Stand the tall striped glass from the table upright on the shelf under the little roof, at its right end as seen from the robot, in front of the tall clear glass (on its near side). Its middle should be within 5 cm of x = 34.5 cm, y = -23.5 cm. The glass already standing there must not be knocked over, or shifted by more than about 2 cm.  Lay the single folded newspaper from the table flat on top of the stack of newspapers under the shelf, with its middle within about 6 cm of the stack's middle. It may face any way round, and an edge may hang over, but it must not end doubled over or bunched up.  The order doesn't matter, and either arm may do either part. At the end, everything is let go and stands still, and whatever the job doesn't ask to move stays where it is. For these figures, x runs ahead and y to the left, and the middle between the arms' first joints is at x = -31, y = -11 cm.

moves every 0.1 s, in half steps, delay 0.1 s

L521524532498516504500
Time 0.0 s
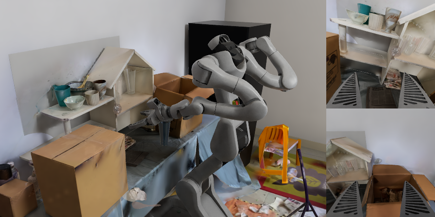C520 R565596752427540556561502579118e677621677 L461663647425540553544470585119e602619565

L544548562497534510500
L556564578494542512500e435510421
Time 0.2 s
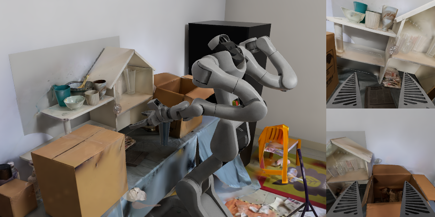C520 R565596752427540556561502579119e677621677 L463666651429539558550471581119e600619562

L555564576494542512500e425520427
L557560582495542514500
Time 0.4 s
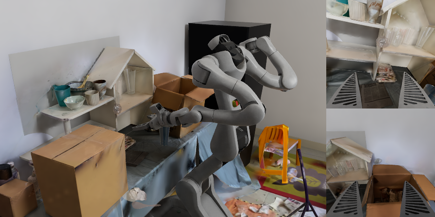C520 R565596752427540556561502579119e677621677 L469672658436538567562475574119e594620556

L556558581497542512500
L555558579497542512500
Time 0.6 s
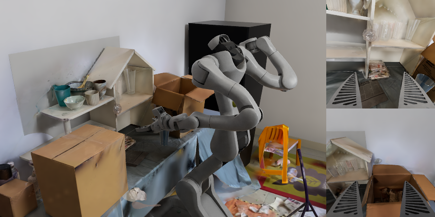C520 R565596752427540556561502579119e677621677 L474679666445536575573478564119e587623551

L553560580495542514500
L553558580495542514500
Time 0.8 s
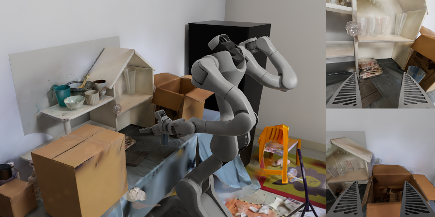C520 R565596752427540556561502579119e677621677 L480685674455536582583482553119e580628549

L552556579495542514500
L552558579495542514500
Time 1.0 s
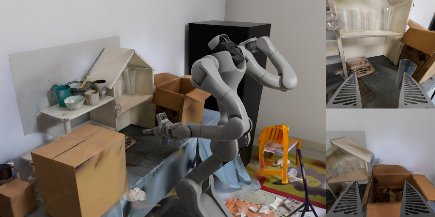C520 R565596752427540556561502579119e677621677 L486691682466535587590486541119e572633549

L549558578498542514500
L541550567497536512500
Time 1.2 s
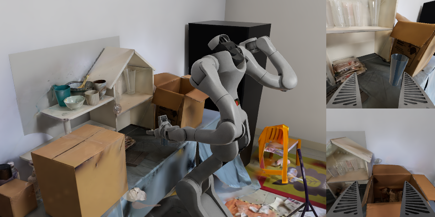C520 R565596752427540556561502579119e677621677 L492697690477536591596491528119e564638550

L533542558497532512500
L524528545499524508500
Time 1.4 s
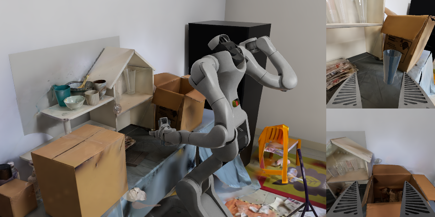C520 R565596752427540556561502579119e677621677 L496702696487536592599494516119e556642552

L514520532499516506500
L506510515498508504500
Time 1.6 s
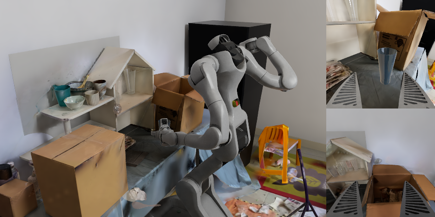C520 R565596752427540556561502579119e677621677 L498705700493536593600496509119e551645554

L502502506
hold
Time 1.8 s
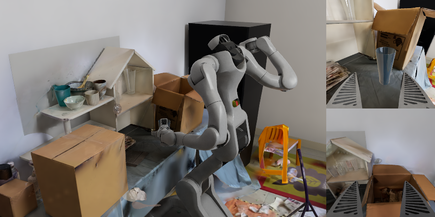C520 R565596752427540556561502579119e677621677 L499706701495536593600498507119e549646555

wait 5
L510510527
L521518554
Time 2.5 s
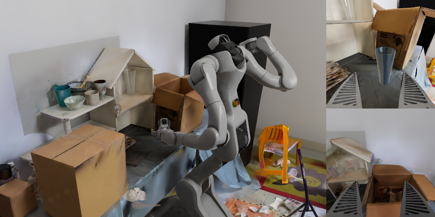C520 R565596752427540556561502579119e677621677 L500706702495537593600498506119e549646556

L518522564
L507522565503498500495
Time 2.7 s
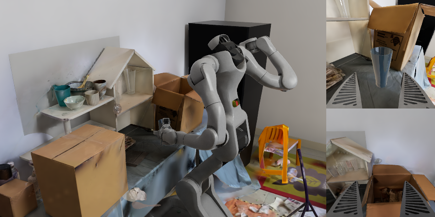C520 R565596752427540556561502579119e677621677 L503708708496537593600498505119e548649559

L499524568503498500495
L494520565
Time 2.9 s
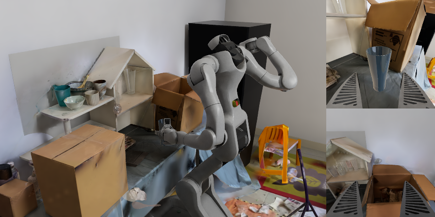C520 R565596752427540556561502579119e677621677 L504711714496537593600498505115e547652563

L492508543
L491508534500498500495
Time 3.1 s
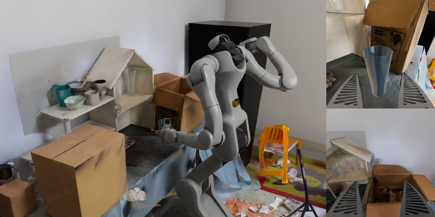C520 R565596752427540556561502579119e677621677 L505713720496536593600498505114e546654568

L494512535500498500495
L492512533500498500492
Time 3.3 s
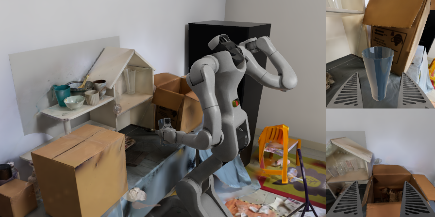C520 R565596752427540556561502579119e677621677 L504713723496536593600498505110e545655571

L492508526500498500495
L492506523
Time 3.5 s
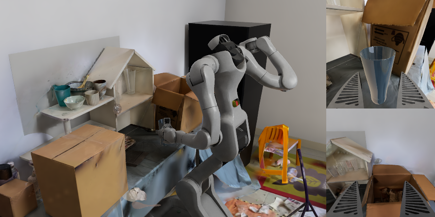C520 R565596752427540556561502579119e677621677 L504714726496536593600498505105e544657573

L494508519
L495508514
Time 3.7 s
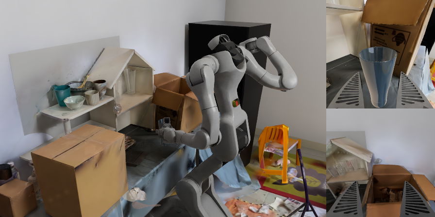C520 R565596752427540556561502579119e677621677 L504715728496536593600498505104e543657575

L496506511
L496506511
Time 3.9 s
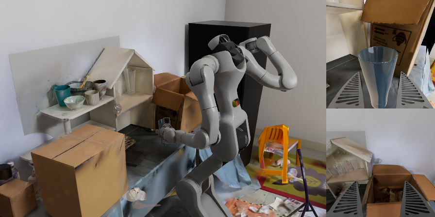C520 R565596752427540556561502579119e677621677 L504715730496536593600498506104e543658576

L496506511
L496506511
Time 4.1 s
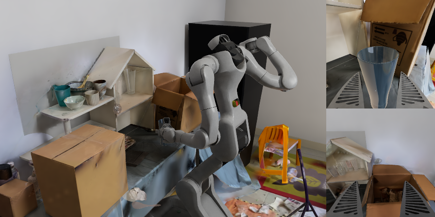C520 R565596752427540556561502579119e677621677 L504716731496536593600498506104e543658577

L496502508
L496500505501500502495
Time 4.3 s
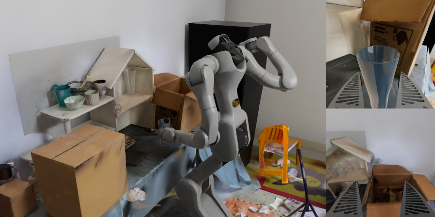C520 R565596752427540556561502579119e677621677 L504717732496536593600498506104e542658578

L497500502501500502495
L498500501502500499490
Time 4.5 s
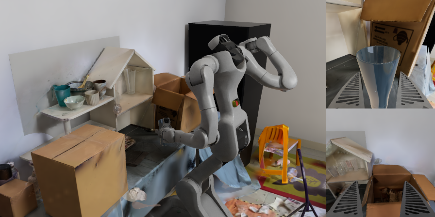C520 R565596752427540556561502579119e677621677 L503717732496536593600498505100e542658578

L497500500500500500490
L497498500500498500490
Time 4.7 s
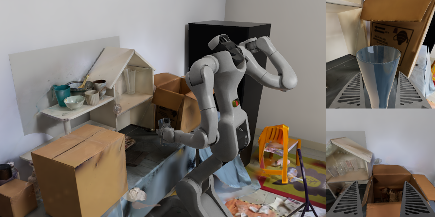C520 R565596752427540556561502579119e677621677 L503717732496536593600498505092e542658578

L498498501500498500490
L500500500500500500490
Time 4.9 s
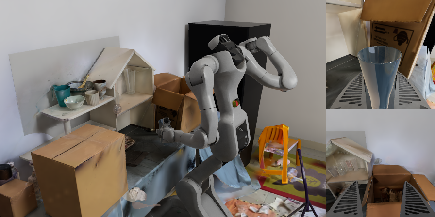C520 R565596752427540556561502579119e677621677 L503716732495536593600498506086e542658578

L500502500500500500490
L502502499500500500495
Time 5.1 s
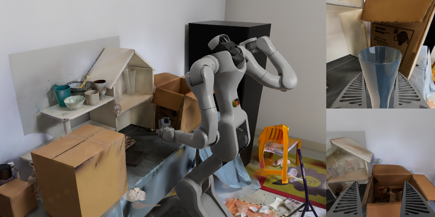C520 R565596752427540556561502579119e677621677 L503716732495536593600498506084e542658578

L502502499500500500495
L500502500500500500495
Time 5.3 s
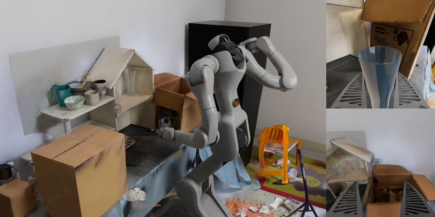C520 R565596752427540556561502579119e677621677 L503716732495536593600498506084e542658578

L500502500500500500505
hold
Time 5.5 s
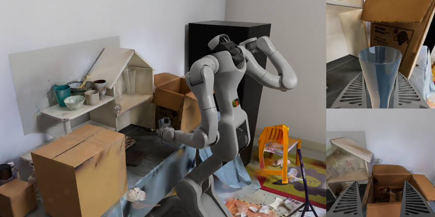C520 R565596752427540556561502579119e677621677 L503716732495536593600498506084e542658578

hold
L499456498
L497414500499498498500
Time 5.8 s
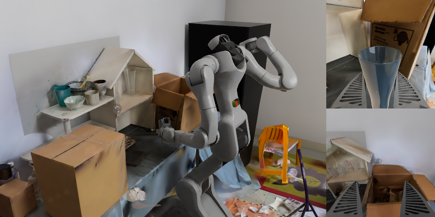C520 R565596752427540556561502579119e677621677 L503716732495536593600498506084e542658578

L489384506
L482386506502496499500
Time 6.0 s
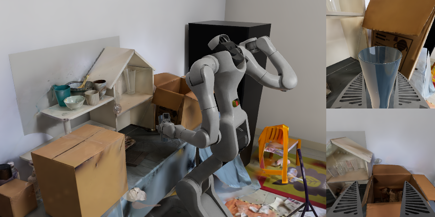C520 R565596752427540556561502579119e677621677 L503707732495537593600498506084e544658577

L476384508503492500500
L477384510501492502500
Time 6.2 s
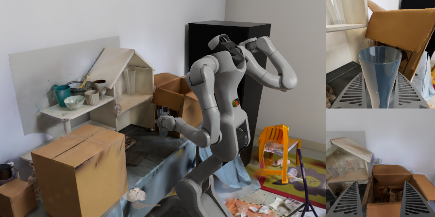C520 R565596752427540556561502579119e677621677 L500696733493537593600497508084e545658577

L477382510500494500500
L474380512503494500500
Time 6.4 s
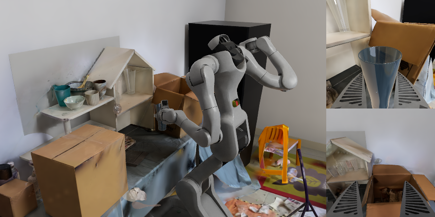C520 R565596752427540556561502579119e677621677 L498686733491538592599497511084e545658578

L472378513504494502500
L474378512503494500500
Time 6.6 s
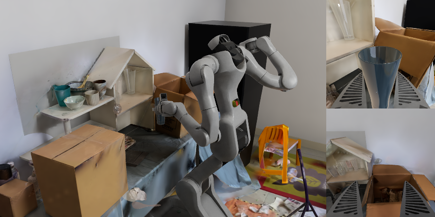C520 R565596752427540556561502579119e677621677 L496676734489538592599497513084e543659581

L471376514503494500500
L469376516504494502500
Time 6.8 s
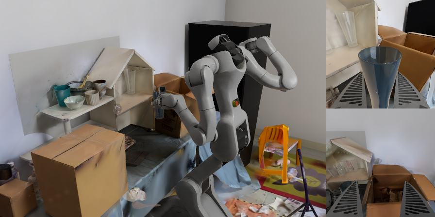C520 R565596752427540556561502579119e677621677 L493665735487538592599497516084e540660587

L460384530504492502500
L451394544504492502500
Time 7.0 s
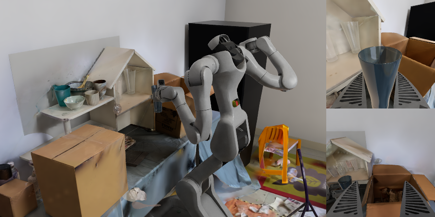C520 R565596752427540556561502579119e677621677 L490655736485538591598497518084e533661594

L445418554506490501500
L445444556506490501500
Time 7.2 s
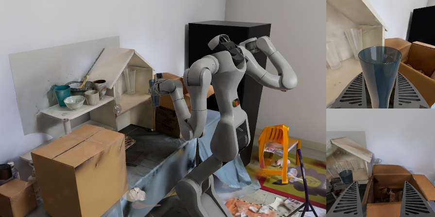C520 R565596752427540556561502579119e677621677 L486647741482537591598497521084e527661604

L454462555506490498500
L452470556506490498500e499488571
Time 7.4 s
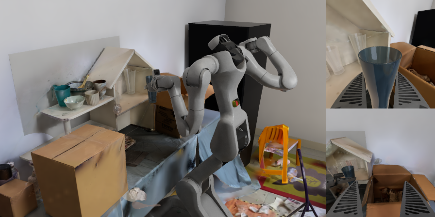C520 R565596752427540556561502579119e677621677 L481643746479536591597496524084e524660611

L453476558504492499500
L459474561504494499500
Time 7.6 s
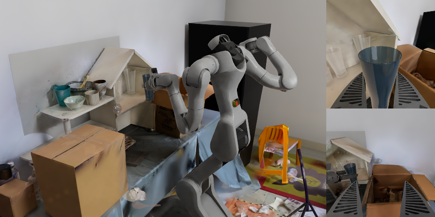C520 R565596752427540556561502579119e677621677 L476642751476536590596495528084e524659617

L453480560504494499500
L452486556504494499500
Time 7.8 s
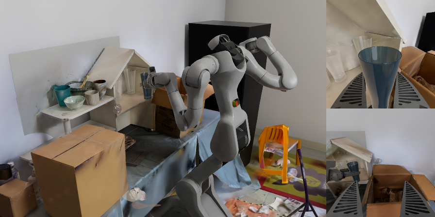C520 R565596752427540556561502579119e677621677 L472641757474536590595494529084e523657623

L462488549
L478486534
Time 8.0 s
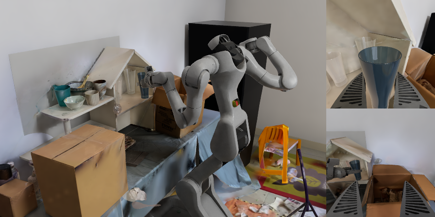C520 R565596752427540556561502579119e677621677 L467641762473535589595493531084e522656627

L480488527
L481494524
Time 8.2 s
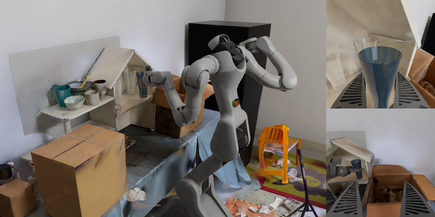C520 R565596752427540556561502579119e677621677 L465641765473535590595493532084e521655629

L482494523
L486492521
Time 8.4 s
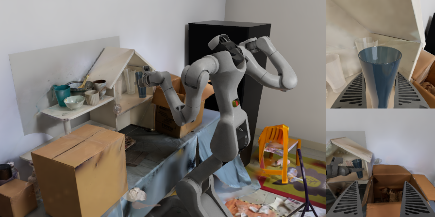C520 R565596752427540556561502579119e677621677 L463642767473535590595493532084e520654630

L488492517
L491490514e482496496
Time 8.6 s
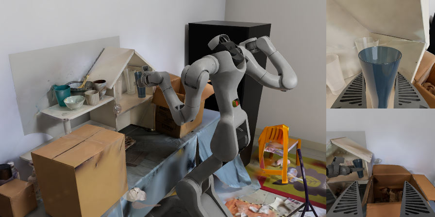C520 R565596752427540556561502579119e677621677 L462643768473535590595493532084e519654631

L492490513e480496493
L489494508
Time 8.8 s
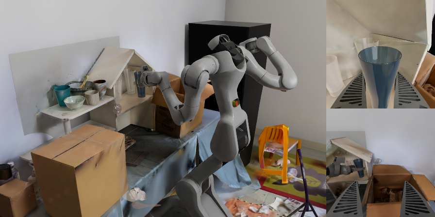C520 R565596752427540556561502579119e677621677 L461642770473535590595493531084e518653631

L492496509
L490492510
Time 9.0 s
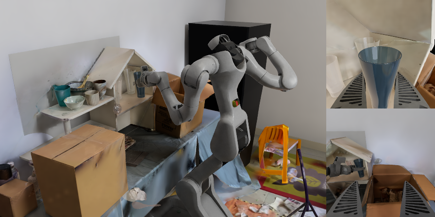C520 R565596752427540556561502579119e677621677 L460643770473535590595493531084e516653631

L493490508
L496488505
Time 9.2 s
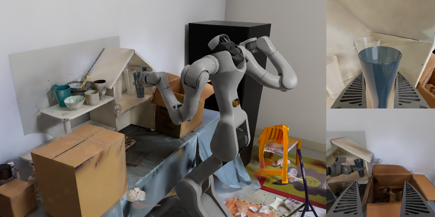C520 R565596752427540556561502579119e677621677 L460643771473535590595493532084e516653631

L500488503e491500494
L500488503e490500493
